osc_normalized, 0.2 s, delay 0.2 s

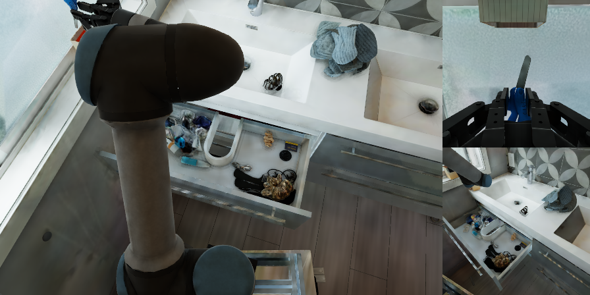R 487 547 309, 6 100 7, -100 6 -1, 23. Camera -12 -7 814, 41 15 -90, 31 -95 -2

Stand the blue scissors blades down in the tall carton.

[0.000, 0.000, 0.000, 0.000, 0.000, 0.000, 1.00]
